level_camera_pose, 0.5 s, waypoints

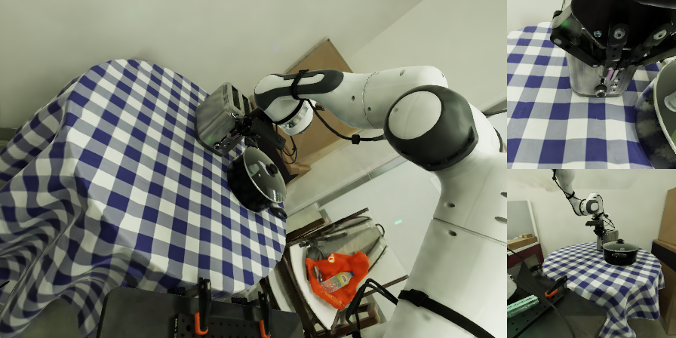R 350 422 806, -1 98 21, 99 -3 17, 0. Camera 553, 48 45 75, 68 -73 0
R587606451499598521599497517000

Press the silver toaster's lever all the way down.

R586613453496598521598500518000
